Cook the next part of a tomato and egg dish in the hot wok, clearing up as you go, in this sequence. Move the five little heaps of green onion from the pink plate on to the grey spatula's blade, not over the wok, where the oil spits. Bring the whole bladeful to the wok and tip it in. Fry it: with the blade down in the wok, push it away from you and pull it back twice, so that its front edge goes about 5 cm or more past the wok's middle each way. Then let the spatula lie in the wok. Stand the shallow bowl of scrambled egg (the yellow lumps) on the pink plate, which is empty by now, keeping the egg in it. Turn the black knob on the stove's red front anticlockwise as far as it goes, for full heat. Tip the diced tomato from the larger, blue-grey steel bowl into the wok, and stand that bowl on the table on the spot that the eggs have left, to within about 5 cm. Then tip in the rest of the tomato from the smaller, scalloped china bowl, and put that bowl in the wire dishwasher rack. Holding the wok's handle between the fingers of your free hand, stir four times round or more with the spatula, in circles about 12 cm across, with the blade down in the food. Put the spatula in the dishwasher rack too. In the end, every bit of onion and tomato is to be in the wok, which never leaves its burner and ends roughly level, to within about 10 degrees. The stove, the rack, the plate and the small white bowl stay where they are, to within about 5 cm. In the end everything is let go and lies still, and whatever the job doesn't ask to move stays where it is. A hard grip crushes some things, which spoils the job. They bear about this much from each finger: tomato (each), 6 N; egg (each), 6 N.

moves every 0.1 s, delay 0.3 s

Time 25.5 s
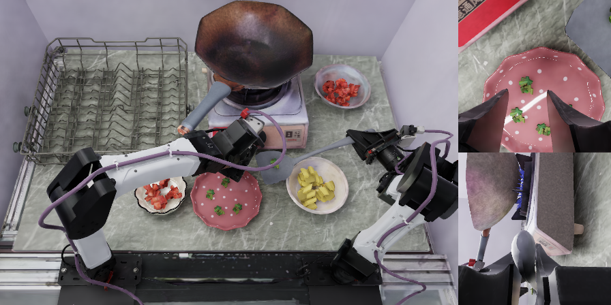C561 R591711385450504587516599504013 L509721360529583548584502446043

L499513498503502496500
L501512499503502497500
L502512499502501497500
L502513499
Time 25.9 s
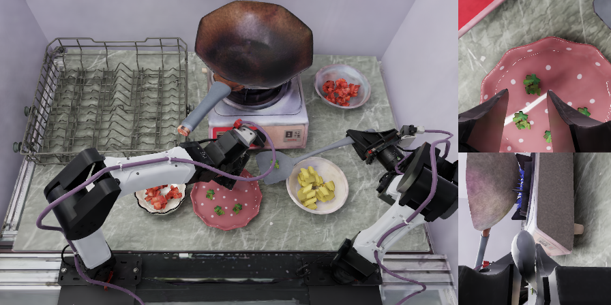C561 R591711385450504587516599504013 L507729359530582548584502446043

L500515498
L499516497
L498514496
L499513496
